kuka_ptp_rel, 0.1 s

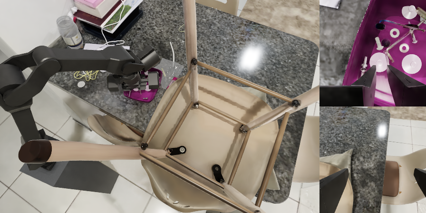R joints 1 69 74 -46 0 0, 348 -391 277, 76 2 -65, 2 -100 0, 86. L joints -32 112 78 -44 -16 -55, 367 228 32, 31 13 -94, 42 -91 1, 14. Camera 21 -10 648, 43 17 -89, 36 -93 0

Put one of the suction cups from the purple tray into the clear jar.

L: PTP_REL {A1 0.14, A2 0.11, A3 -0.30, A4 0.45, A5 0.03, A6 0.15}
L: GRIP(13.9)
